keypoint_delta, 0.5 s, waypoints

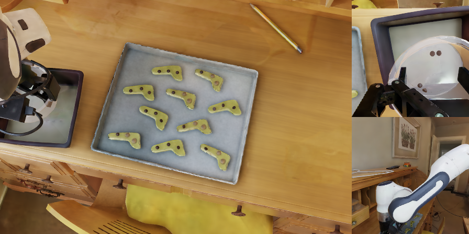R -282 756 334, 2 100 -2, -98 2 21, 71. Camera 843, 0 93 36, 100 0 0

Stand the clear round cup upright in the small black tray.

R498553502503500499494500501
